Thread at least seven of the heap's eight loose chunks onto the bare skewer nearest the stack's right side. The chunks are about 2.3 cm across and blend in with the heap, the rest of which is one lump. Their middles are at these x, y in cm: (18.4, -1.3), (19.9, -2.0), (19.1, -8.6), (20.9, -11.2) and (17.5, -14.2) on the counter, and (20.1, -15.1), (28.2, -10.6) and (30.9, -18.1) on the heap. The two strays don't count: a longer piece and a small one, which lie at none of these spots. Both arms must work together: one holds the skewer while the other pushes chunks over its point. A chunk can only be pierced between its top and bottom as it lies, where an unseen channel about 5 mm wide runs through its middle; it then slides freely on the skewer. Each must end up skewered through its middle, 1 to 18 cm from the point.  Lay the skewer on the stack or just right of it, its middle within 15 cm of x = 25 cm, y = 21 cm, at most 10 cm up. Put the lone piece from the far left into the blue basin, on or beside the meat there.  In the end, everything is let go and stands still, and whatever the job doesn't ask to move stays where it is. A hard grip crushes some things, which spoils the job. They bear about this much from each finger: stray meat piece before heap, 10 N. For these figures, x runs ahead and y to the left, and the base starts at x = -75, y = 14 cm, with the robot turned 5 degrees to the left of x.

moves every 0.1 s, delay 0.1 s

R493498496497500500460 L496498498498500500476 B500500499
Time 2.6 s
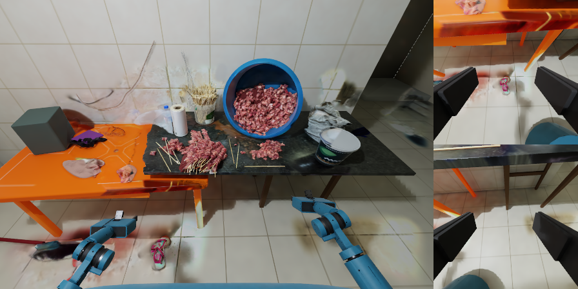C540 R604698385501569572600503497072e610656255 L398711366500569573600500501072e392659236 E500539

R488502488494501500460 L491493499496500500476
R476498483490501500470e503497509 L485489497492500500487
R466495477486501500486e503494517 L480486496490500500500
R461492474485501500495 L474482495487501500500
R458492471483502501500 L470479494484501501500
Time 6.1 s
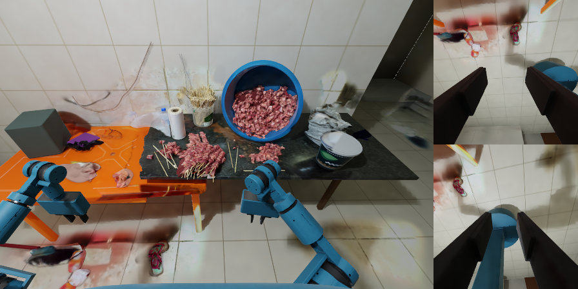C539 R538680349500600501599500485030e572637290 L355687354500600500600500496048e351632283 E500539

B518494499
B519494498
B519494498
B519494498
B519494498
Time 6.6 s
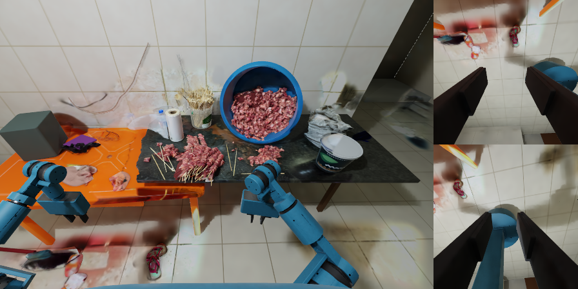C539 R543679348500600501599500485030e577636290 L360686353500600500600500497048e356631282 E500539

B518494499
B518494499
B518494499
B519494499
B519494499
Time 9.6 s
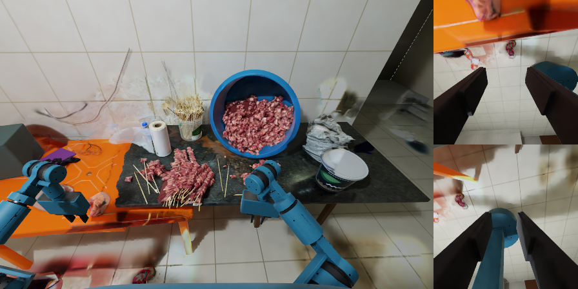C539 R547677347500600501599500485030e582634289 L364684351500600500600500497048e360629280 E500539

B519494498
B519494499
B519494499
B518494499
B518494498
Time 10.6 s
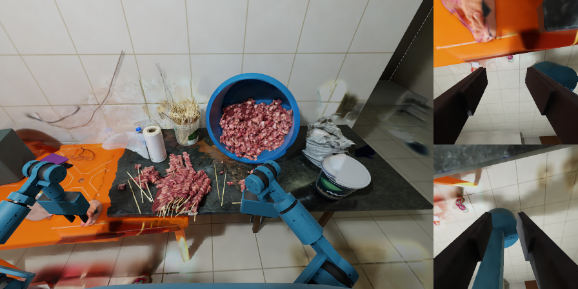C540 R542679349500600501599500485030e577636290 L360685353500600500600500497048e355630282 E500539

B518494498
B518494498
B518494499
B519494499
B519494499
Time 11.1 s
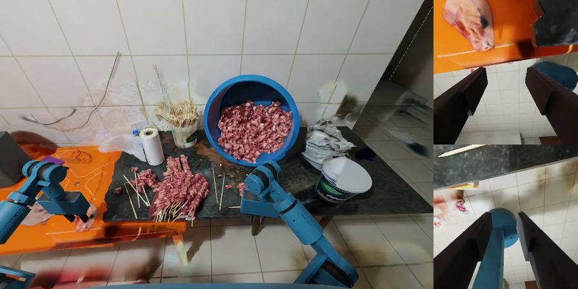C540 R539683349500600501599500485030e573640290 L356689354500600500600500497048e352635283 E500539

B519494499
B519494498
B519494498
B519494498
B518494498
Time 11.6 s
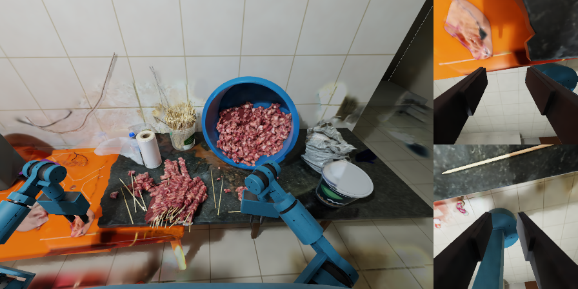C540 R542685349500600501599500485030e576642291 L359691352500600500600500497048e355636281 E500539

B518494499
B518494499
B518494499
B519494499
B519494499
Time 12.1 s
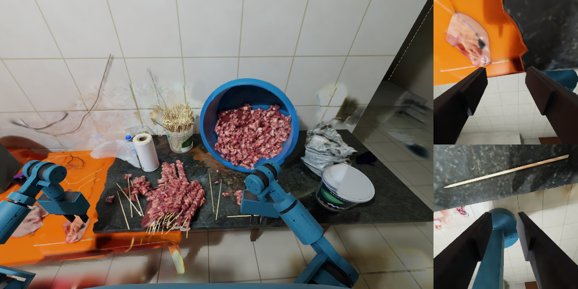C539 R538681348500600501599500485030e572638289 L355687352500600500600500497048e351632281 E500539

B519494498
B519494498
B519495498
B518495499
B518494499
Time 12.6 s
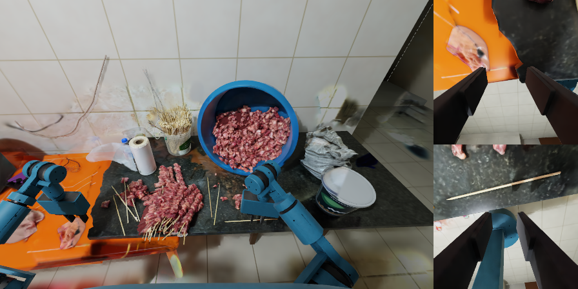C539 R540679346500600501599500485030e574636288 L357685350500600500600500497048e353631279 E500539

B518494499
B519494499
B519494499
B519494498
B519494498
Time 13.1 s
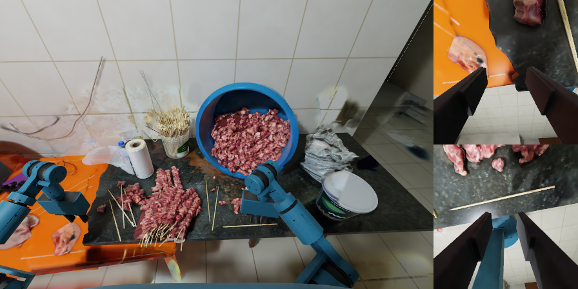C540 R542686351500600501599500484030e576643292 L359692356500600500600500496048e354637286 E500539

B518494498
B518494499
B518494499
B519494499
B519494499
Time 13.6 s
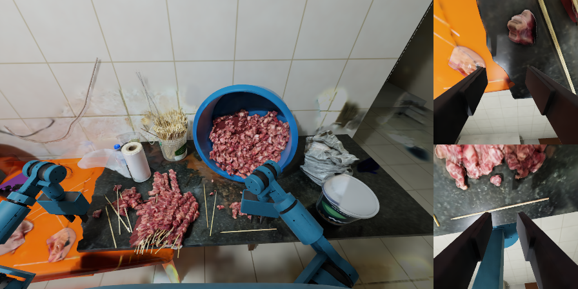C539 R544678348500600501599500485030e579635289 L362685352500600500600500497048e357630282 E500539

B519494498
B519494498
B518494499
B518494499
B518494499
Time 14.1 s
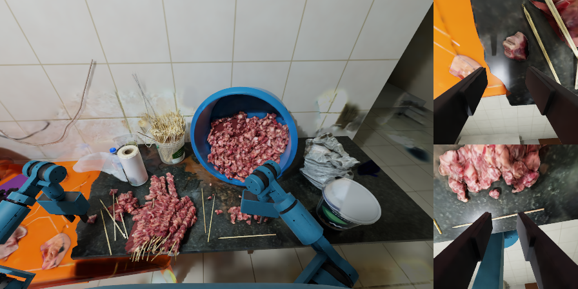C540 R540682347500600501599500485030e574639289 L357689352500600500600500496048e352634281 E500539

B519495498
B519495498
B514496499
B509497499
B505498500
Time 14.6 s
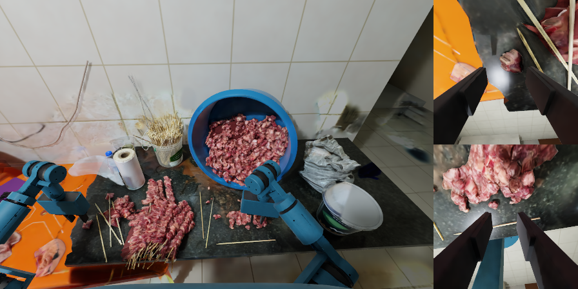C539 R540679349500600501599500486030e575636290 L358686351500600500600500498048e354631280 E500539

hold
hold
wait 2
L502508499
L504515498
L505517498
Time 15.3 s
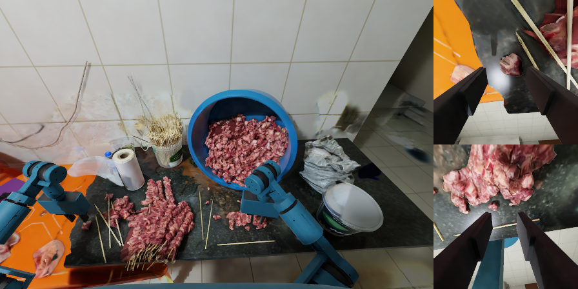C539 R540681348500600501599500486030e575638290 L358689351500600501600500498048e354633280 E500539

L505516498499499501500
L503509498
L501502499
hold
hold
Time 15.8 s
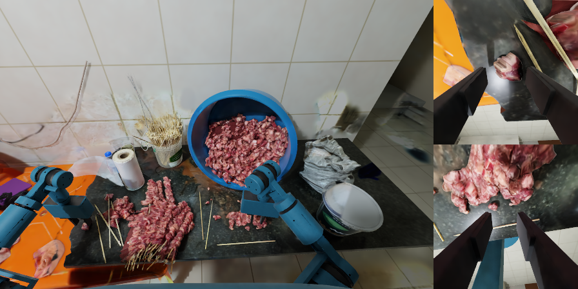C539 R540681348500600501599500486030e575638290 L359694351499600500600501498048e356635279 E500539

L501506499
L502512498
L501513498
L501511499500501500500
L501510499
L500509499
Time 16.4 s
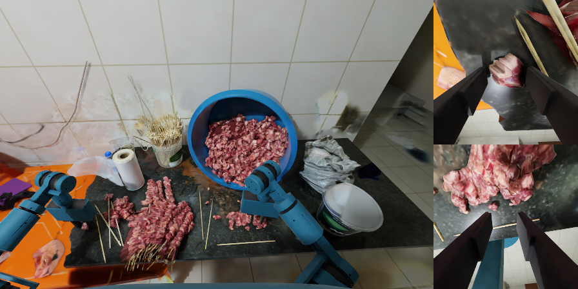C539 R540681348500600501599500486030e575638290 L360699350499600500600501498048e357637277 E500539

L500505500
hold
L500500500 B500500500
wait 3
L499501500
L499503501
L500503500500500500494
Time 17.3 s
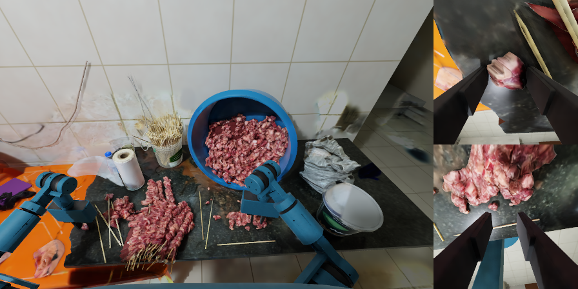C539 R540681348500600501599500486030e575638290 L360700350499600500600501498048e357637277 E500539

L500501500500500500494
L500500500500500500489
L500500500500500500489
L499500500500500500489
L500500500500500500489
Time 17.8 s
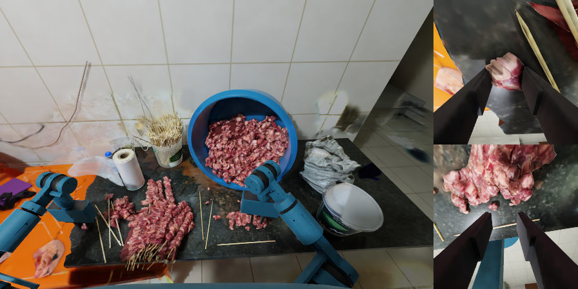C539 R540681348500600501599500486030e575638290 L360701350499600500600501498034e357637277 E500539

L500500500500500500489
L500500500500500500494
L500500500500500500494
L500490500500500500494
L500479500500500500504
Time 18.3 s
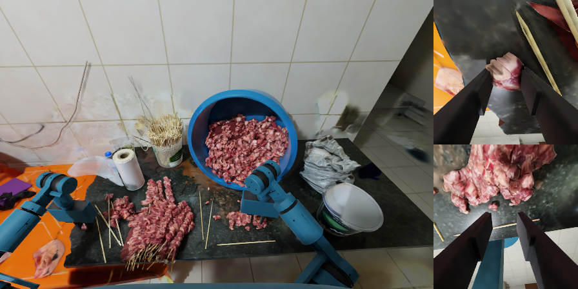C539 R540681348500600501599500486030e575638290 L360700350499600500600501498032e357637278 E500539

L501462501
L502449501
L519451503501501500500
L537457505501502500500
L552473505501503500500
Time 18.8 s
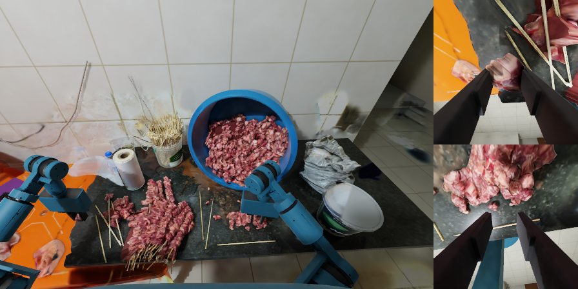C539 R540681348500600501599500486030e575638290 L365679350499600499600501498032e358634283 E500539

L561486506501503500500
L565492504500504499500
L565492504501504499500
L558492504501503499500
L554493504500503499500
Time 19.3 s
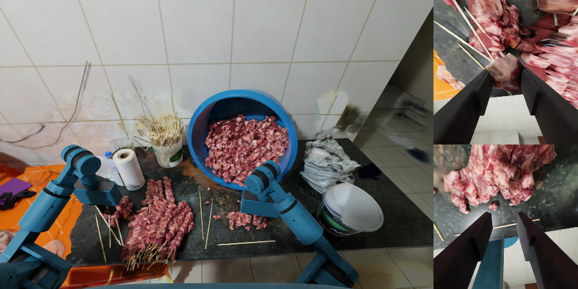C539 R540681348500600501599500486030e575638290 L397672352499600500600501492032e375635293 E500539

L540495503
L526496502
L512498501
L504499500
hold
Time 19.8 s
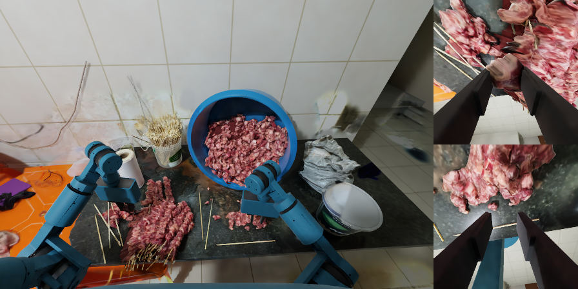C539 R540681348500600501599500486030e575638290 L412669353500600500599500490032e386635298 E500539

hold
B504497500
B508495499
B512492499
B515490498
B516489498
B516489498
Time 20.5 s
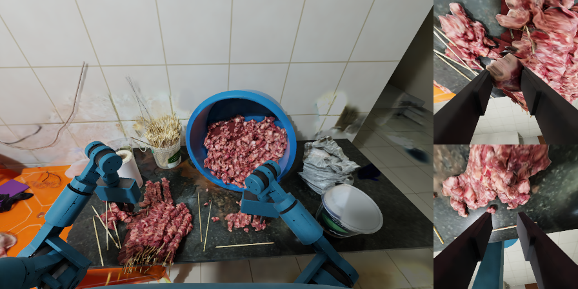C539 R545676353500600501599500485030e580633294 L416664358500600500599500489032e391630303 E500539

B516489498
B516489498
B516489498
B516490498
B516490498
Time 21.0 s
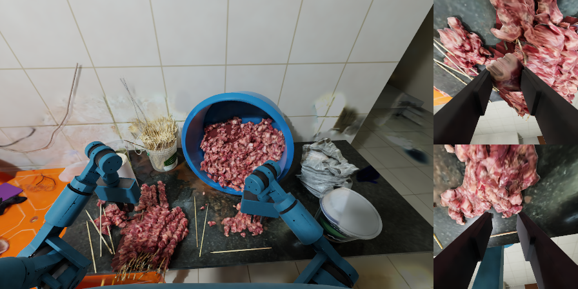C540 R542682345500600501599500484030e576639286 L414670352500600500599500488032e387636297 E500539

B516490498
B516489498
B517489498
B512492499
B508495499
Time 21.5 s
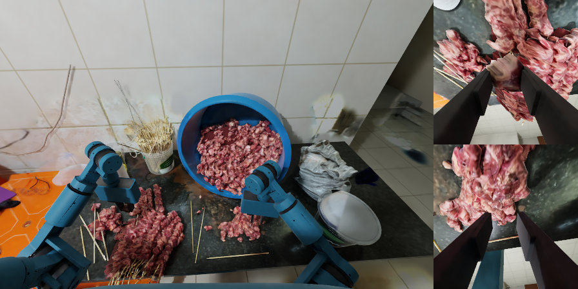C539 R539682344500600501599500485030e574639285 L411670350500600500599500489032e385636294 E500539

B504497499
hold
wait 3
L510500502502502500500
L520500503504504499500
L538500505507506497500
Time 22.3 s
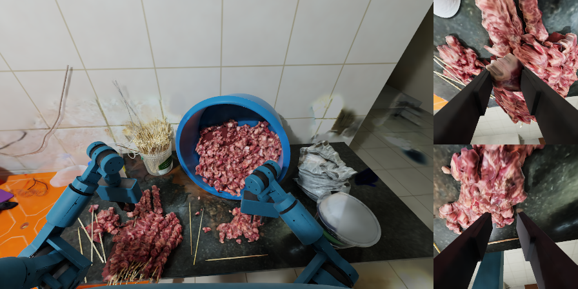C539 R539682344500600501599500485030e573639285 L413670350500600502599500487032e386636294 E500539

L552500507510508497500
L560499507512509497500
L563499507513510496500
L562500507512510496500
L564500506512510496500
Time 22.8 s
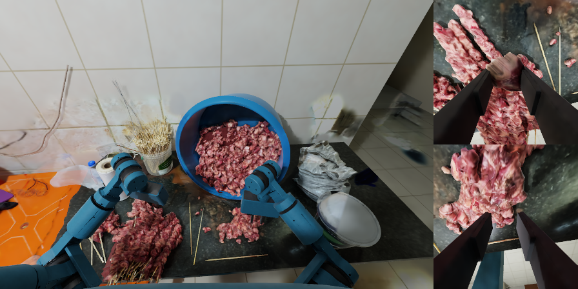C539 R539682344500600501599500485030e573639285 L438670355507598521596499474032e396639292 E500539

L563500509512510496500
L562501512512510496500
L561503518512510495500
L559505522512510494500
L553506527512509494500
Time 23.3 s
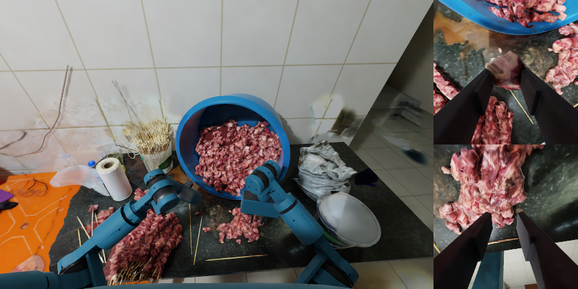C539 R539682344500600501599500485030e573639285 L476670364523588543589499454032e409641290 E500539

L552508533512509494500
L548509537511509493500e510491510
L546510540511509493500e509488513
L536511535509507495500
L526514526505504498500
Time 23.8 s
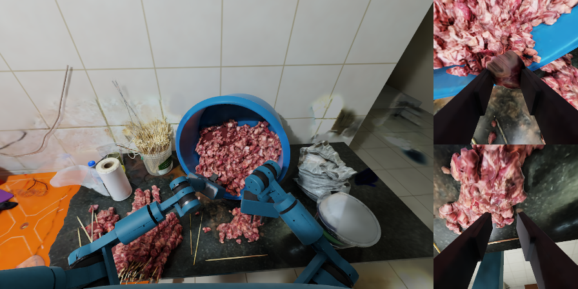C539 R539682344500600501599500485030e573639285 L503675382542573555580499440032e416638293 E500539

L521515522503502498500
L516520519
L512517515
L511513512
L505508506500500501514e504491508
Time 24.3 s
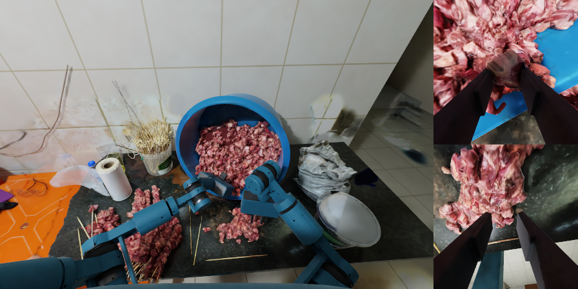C539 R539682344500600501599500485030e573639285 L512685393545570556578500438032e424632297 E500539

L501501501500500501513e498495506
L499499501500500500505
hold
hold
hold
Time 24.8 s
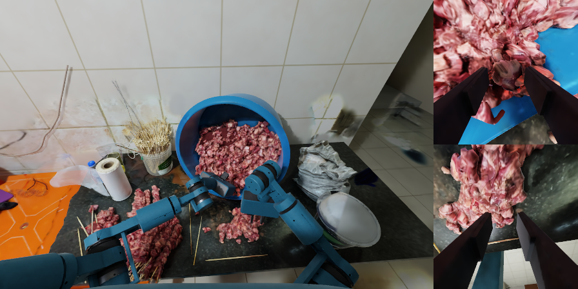C539 R539682344500600501599500485030e574639285 L514685394545570556578500437044e425630298 E500539

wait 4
L497493496
L493485491
L485477481499499501490
Re515498508 L478472473497497501490
Re518497509 L472486462489490503500
R503500501 L470499455483483504500
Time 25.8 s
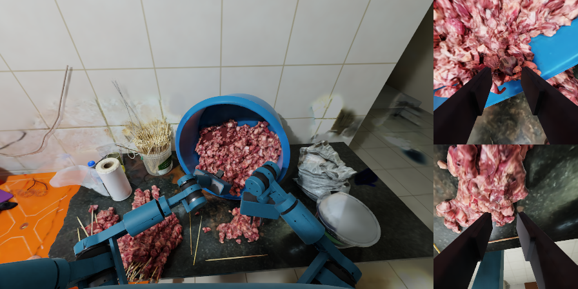C539 R539683343500600500599500485030e576639286 L505675385540573555581499442036e419634296 E500539

L469507451480481505500
L470510450479480505500
Re517496509 L470510451478479506500
Re518496510 L470510450478480506500e509500496
R503500501 L471510451479480505500e503500498
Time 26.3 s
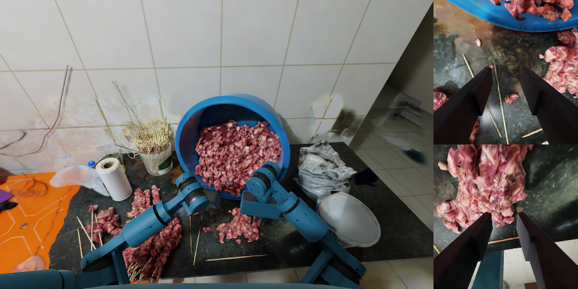C539 R541684349500600500599500485030e581639294 L489681364513594531598493479035e426639295 E500539

L468511452479480506500
R500508496 L474516460482483505500
R501515493499501501500e516503499 L481521468486487503500e492505497
R502516492e517503498 L490520483493493502500e484502504
R504516494 L495519497
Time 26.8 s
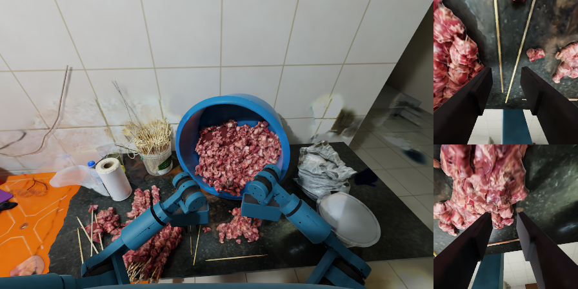C539 R541687348500600500599500484030e585640294 L476689343501600501599499512035e426641293 E500539

R501510496 L499510500
R500503498 L499502499
R500500499
hold
hold
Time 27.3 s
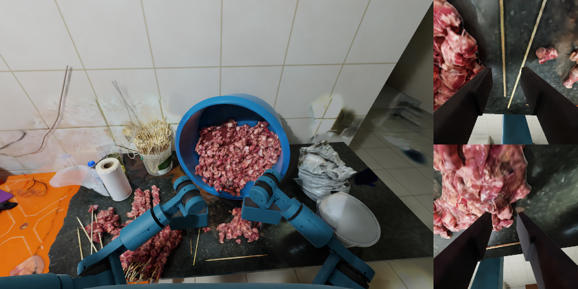C539 R541690347500600500599500484030e587641293 L475693342500600501599500513035e424641294 E500539

hold
hold
hold
hold
R499506501500501500500 L499507501500500500477
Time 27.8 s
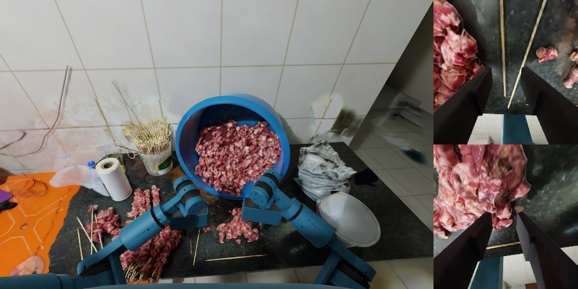C539 R542691346500600500599500484030e587641293 L475693342500600501599500513035e424641294 E500539

R498511503 L497513502499500500477
R499513501 L496514501499500500488
R500513500 L497512501e487500505
R500511500e507499501 L498511500e487499506
R500508500e509498503 L498509501
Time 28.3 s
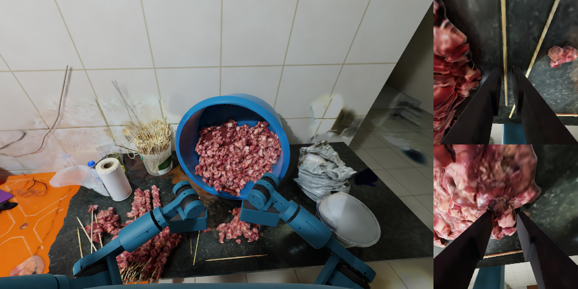C539 R540696347499600500599501483030e587641292 L474699342500600500599500513013e421642294 E500539

R501505499 L500509500
L500508500
R500500500500500500478 L500504500
R500500500500500500478
R500500500500500500490
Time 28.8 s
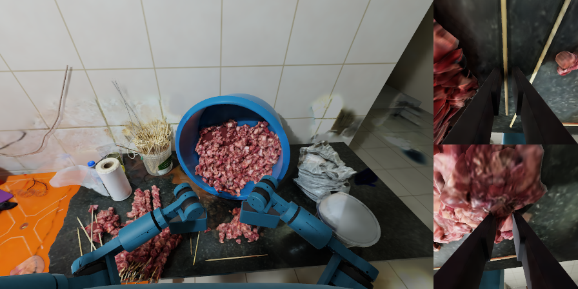C539 R541698347499600500599501484018e589641293 L474702343500600500599500513012e420642294 E500539

R500500500500500500493
R500500500500500500493
R500500500500500500493
R500490500 L500500500500499500488
R500481500 L500500500500499500488
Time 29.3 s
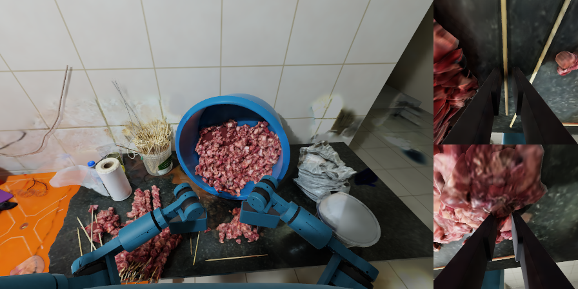C539 R541697347500600500599500484016e589641293 L474702343500600500599500513007e419642294 E500539

R494466498501500505490 L500490500e495497506
R488454495502500510490e509496507 L499481500e496495508
R475454488504499521490e515505494 L495465502505504503500
R465457482505498530490 L493454500510508506498
R462458477504498533490 L488460499517514512498
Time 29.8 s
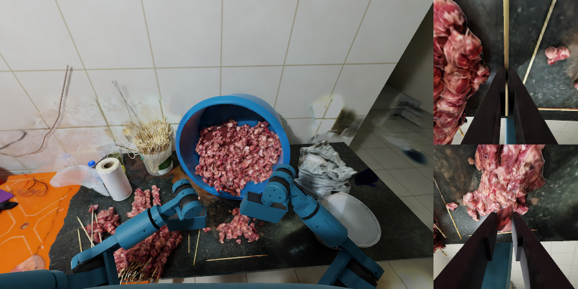C539 R533676343476597504596524485016e593642292 L472692342497600504600503509002e419641295 E500539

R462457479504498533490 L484470499522518515498
R462458477504498533490 L481476497523519517498e505522468
R462458477504498533490 L481479497523519517498e522539431
R462457476504498533490 L485483490522518516498
R462458476504499533490e496516455 L483483490522517516498
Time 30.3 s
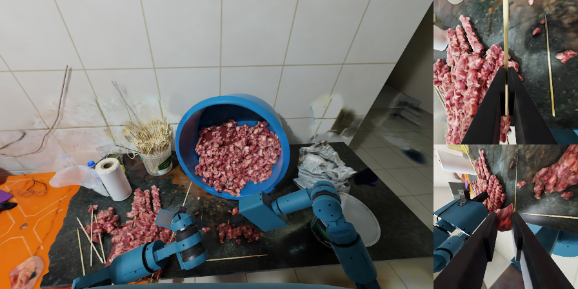C539 R511653332423563508563577493016e594652274 L462675343476583550592536484002e420650280 E500539

R465466488503499524490e496508474 L482483491521518516498
R471476497501499516490 L482483491521518517498
R478486503501499508490 L481484492522517517498e463514432
R484496505 L480483492522518517498e446509445
R488500504e508497510 L479483492522518518498
